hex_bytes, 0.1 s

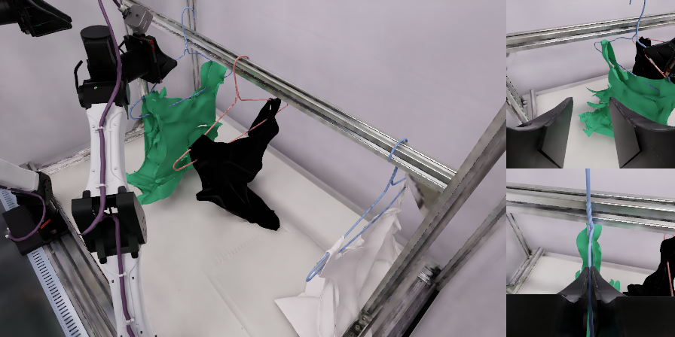R -184 357 758, 56 -4 83, 83 0 -56, 4. L -441 288 815, 92 -7 38, 38 -2 -93, 43. Camera 820, 3 68 73, 100 -4 0

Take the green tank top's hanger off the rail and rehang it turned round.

7D28097FC7E57F5808FFF8017FC80080080080080C
